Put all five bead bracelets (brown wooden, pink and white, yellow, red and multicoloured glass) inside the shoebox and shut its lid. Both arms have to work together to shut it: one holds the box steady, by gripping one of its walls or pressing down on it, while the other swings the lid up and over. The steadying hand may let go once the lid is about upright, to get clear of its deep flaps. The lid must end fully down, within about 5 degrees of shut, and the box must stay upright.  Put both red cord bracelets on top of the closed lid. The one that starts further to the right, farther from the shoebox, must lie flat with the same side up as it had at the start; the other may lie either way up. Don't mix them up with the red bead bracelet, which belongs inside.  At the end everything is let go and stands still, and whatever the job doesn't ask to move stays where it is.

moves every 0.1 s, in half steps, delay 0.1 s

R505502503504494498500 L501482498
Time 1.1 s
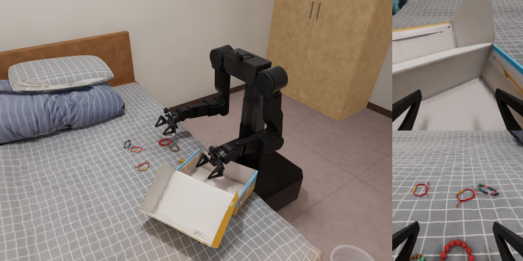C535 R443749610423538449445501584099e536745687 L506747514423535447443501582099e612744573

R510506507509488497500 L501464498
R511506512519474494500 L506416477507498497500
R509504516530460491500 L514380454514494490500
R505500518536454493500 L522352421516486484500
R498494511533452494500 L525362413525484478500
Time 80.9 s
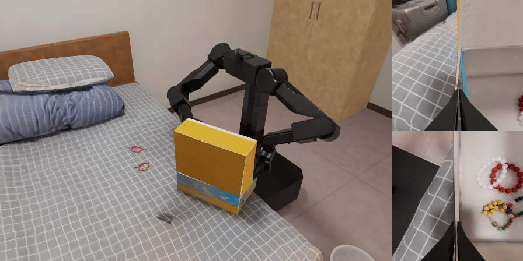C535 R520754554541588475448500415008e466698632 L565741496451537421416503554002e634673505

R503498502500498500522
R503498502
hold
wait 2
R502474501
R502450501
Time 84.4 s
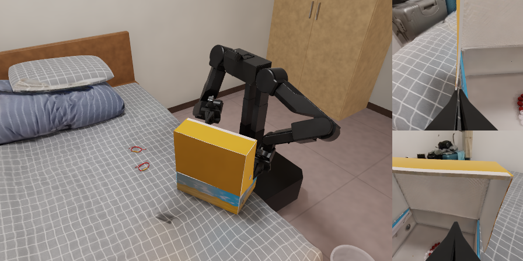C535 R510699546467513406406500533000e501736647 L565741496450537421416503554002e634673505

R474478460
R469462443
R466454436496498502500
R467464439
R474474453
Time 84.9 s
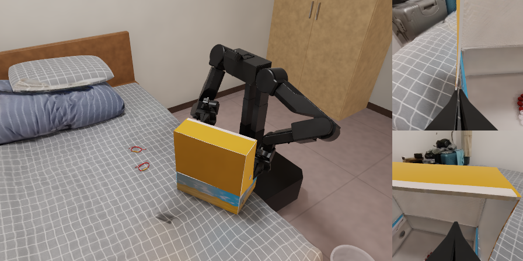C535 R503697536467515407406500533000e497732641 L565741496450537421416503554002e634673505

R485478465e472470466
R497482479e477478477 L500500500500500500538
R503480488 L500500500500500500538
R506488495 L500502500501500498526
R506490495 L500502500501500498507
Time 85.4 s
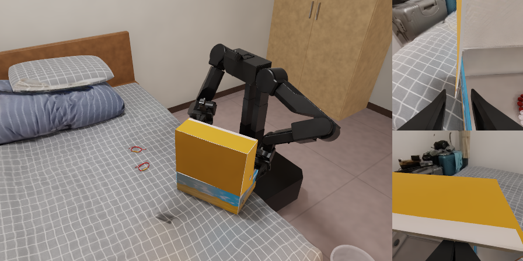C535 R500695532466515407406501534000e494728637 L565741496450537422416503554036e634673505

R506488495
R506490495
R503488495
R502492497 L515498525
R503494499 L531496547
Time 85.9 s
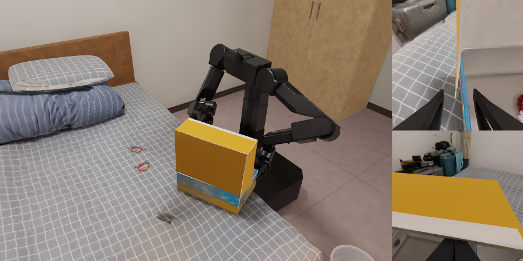C535 R500694531467514407406500533000e493728636 L565740496451536421416503554039e635673505

R503498499 L555496593
R503496499 L572490614
R507502507501500498500e489494502 L594486579507504500500e544464518
R512508515e488496507 L609482528507502500500e529406500
R524524536502498501500 L618474469498500492500
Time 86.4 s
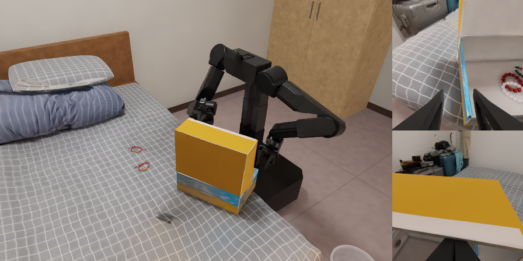C535 R501695531467515407406501533000e493728637 L581738514449537422416498554039e640671507

R526540558503500499500 L600476442496502492500
R538568579504500498500 L575488450495502489500
R551590588508500496500 L557498469496502488500
R550606590508500496500 L524502490
R549608584508498496500 L517506497
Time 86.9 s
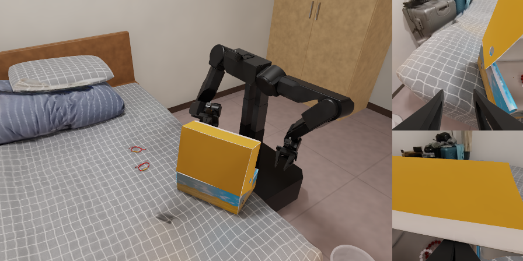C535 R509708544467518407406500533000e497734649 L598733505450537422416501554039e635649503

R540620576511500495500 L508502498
R534624567511500495500e553528599 L507502500
R524638553513500495500e551522585 L507502500
R516654545519504494500 L507502500
R500658529519504496500 L507502500
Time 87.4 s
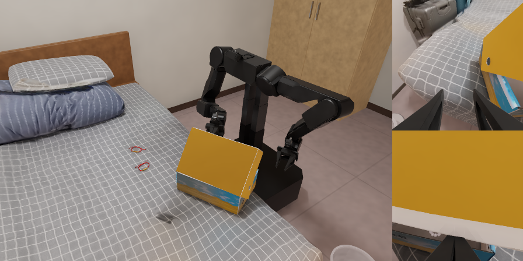C535 R518734557470522407405502531000e507741669 L599733505450537422416502554039e635648503

R498654518518502495500 L503500499
R489644512521504497500 L503500499
R487630513524504497500
R490606510523504494500
R497586508519504494500e526508498
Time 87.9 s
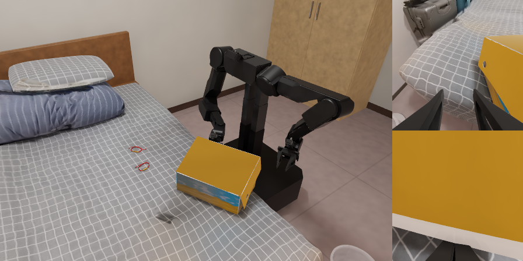C535 R517765558470536412405500532000e511742673 L600733505450538422416502554039e635648503

R514548519509502494500e532508517
R528526541505504496500
R532514546
R525504538
R512496525
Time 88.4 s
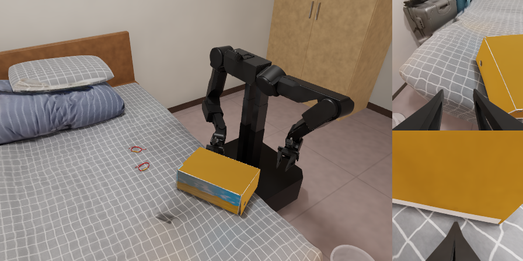C535 R520774562470543415406500534000e516743675 L600733505450538422416502554039e635648503

R508498517
R507500514
R507500514
R507500514
R507500514
R505502513
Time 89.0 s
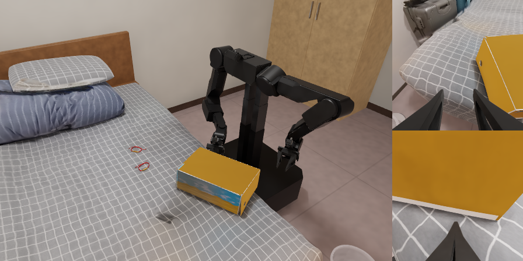C535 R521773564470542415406500534000e516743677 L600733505450538422416502554039e635648503

R503500507
hold
hold
hold
hold
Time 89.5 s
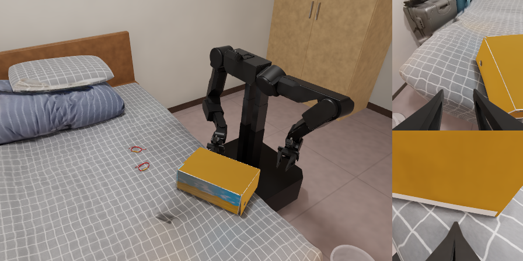C535 R521774565470542415406500534000e516743679 L600733505450538422416502554039e635648503

hold
R487492513
R473482525
R434464547505504496500
R401446556509508494500
R365428542511514491500
R348420518515516488500
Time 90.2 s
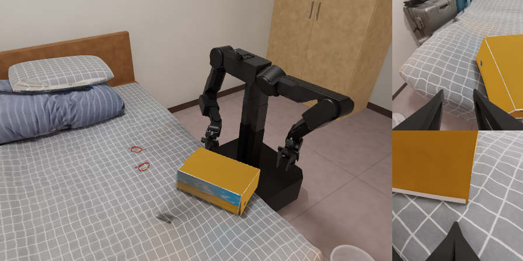C535 R510770576470552420407502536000e508739687 L600733505450538422416502554039e635648503

R338416486517520490534
R338428475521522487534e424472448
R342442458525524485524e427474419
R341452445527526482506
R348466425530526481500
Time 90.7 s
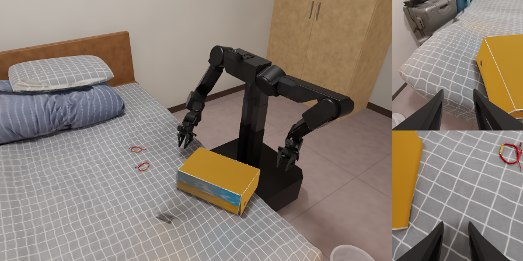C535 R475757577469575441415505552033e490730680 L600733505450538422416502554039e635648503

R343476425531526483500
R352492419530524481500
R354500420528524483500
R363518417523520484500
R366534416520518485500
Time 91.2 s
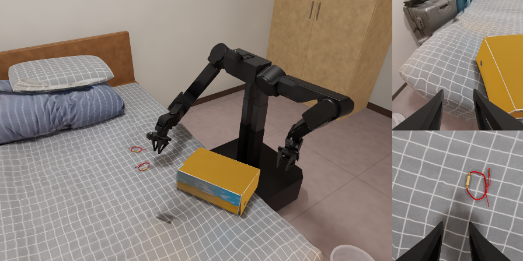C535 R442753559472590466425502566033e473716651 L600733505450538422416502554039e635648503

R406570443515514488500
R438596463511512491500e511454394
R470592484508508491500
R494576498507508490500
R499534502504506493500
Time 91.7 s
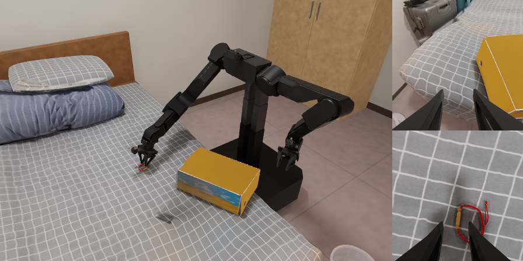C535 R428768550474593474428500570033e472706632 L600733505450538422416502554039e635648503

R497498491
R501486481
R501484481
R501486481
R501484481
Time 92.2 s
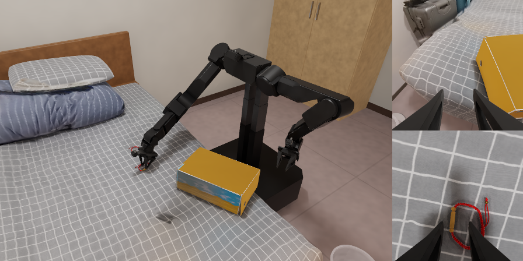C535 R427772552475594477430499571033e473706630 L600733505450538422416502554039e635648503

R501488484
R501494491
R503502499
hold
hold
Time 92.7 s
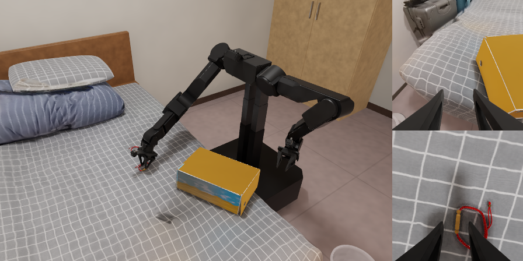C535 R427770550476594475430500571033e473705629 L600733505450538422416502554039e635648503

hold
R501506503500504500500
R502510504500508500500
R507518504500510500500
R512522503501510498500
R514524505501508498500
R513528506
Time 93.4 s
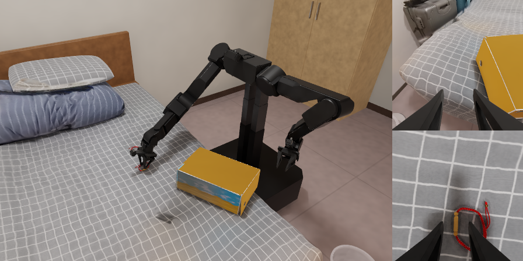C535 R426770550473593476435500576033e474705628 L600733505450538422416502554039e635648503

R513534509
R514534512
R515532510
R514532507
R514534507
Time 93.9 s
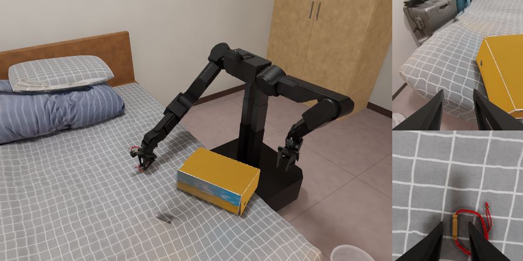C535 R426773550472593476436500577033e475705627 L600733505450538422416502554039e635648503

R514532507
R512530508
R510528507
R509528504
R500500500500500500500
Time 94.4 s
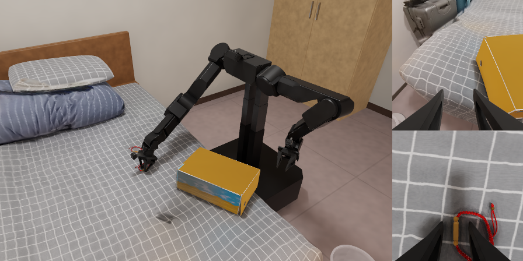C535 R427776550472593476436501577033e475705625 L600733505450538422416502554039e635648503

R500500500
R500504507
R500504507
R500504507501502498467
R500504507501502498467
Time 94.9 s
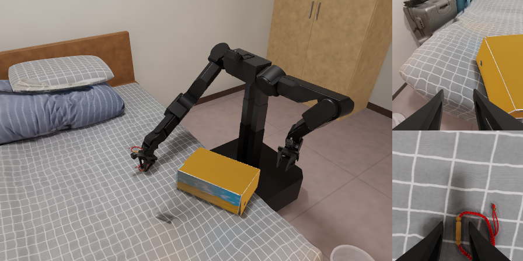C535 R427775549472593475436501577027e475705625 L600733505450538422416502554039e635648503

R499504504500500500481
R499504504
R498504506
R498502503
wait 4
R498502503
R498502503
R498502503
hold
R502480501
R504462501
